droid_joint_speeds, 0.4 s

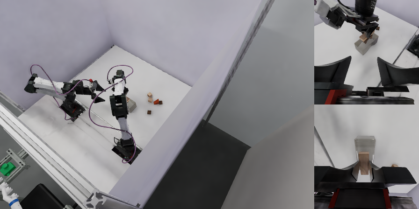R joints 45 111 94 -59 -14 -44, 273 -14 117, -1 32 -95, 100 1 -1, 30. L joints -55 36 14 6 -7 -2, 180 89 156, 65 -71 -26, -73 -68 1, 90. Camera -210 -711 1301, 42 31 -85, 59 -81 0

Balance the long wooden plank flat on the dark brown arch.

[0.00, 0.00, -0.01, 0.01, 0.00, 0.00, 0.34, 0.00, 0.00, 0.00, 0.00, 0.00, 0.00, 0.00]
